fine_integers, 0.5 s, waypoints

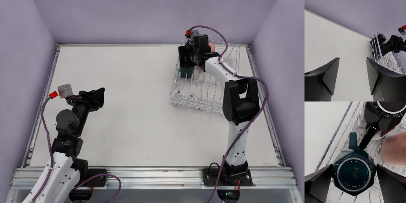R 545 -174 122, 73 17 -66, 23 -97 0, 78. L 288 231 245, 98 -17 4, -16 -80 58, 50. Camera -165 16 968, 49 -1 -87, 0 -100 1
54461,-17436,12194,-27633,-3233,-12478,7836,28806,23107,24471,18158,4101,17854,4969

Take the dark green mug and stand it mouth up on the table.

54205,-17594,20587,-27613,-3229,-12521,3732,29866,20968,26100,17194,248,20546,4984
